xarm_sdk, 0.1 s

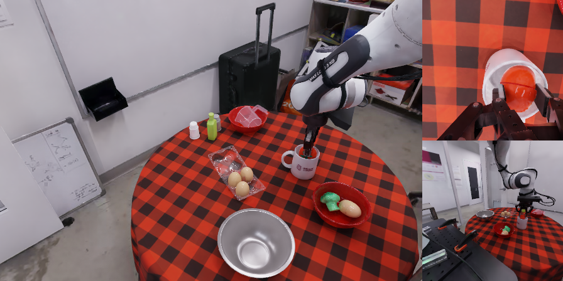R 619 -209 110, -2 0 -100, -32 95 1, 39. Camera 302 505 750, 58 -51 -63, -69 -72 -4
arm.set_servo_cartesian([619.1, -209.0, 109.7, 179.6, -1.0, -161.1])
arm.set_gripper_position(375)

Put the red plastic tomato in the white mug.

arm.set_servo_cartesian([628.2, -215.3, 89.8, 180.3, -0.4, -160.6])
arm.set_gripper_position(0)
